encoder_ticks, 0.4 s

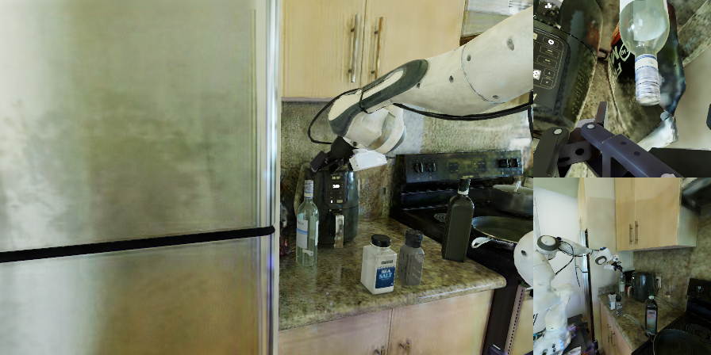R joints 126 28 -114 -129 55 153 -40, 613 163 340, 64 17 -75, -25 97 0, 88. Camera -167 661 530, 91 -36 -22, -37 -93 0
3478,2365,748,581,2677,3787,1594,88

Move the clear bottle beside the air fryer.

done
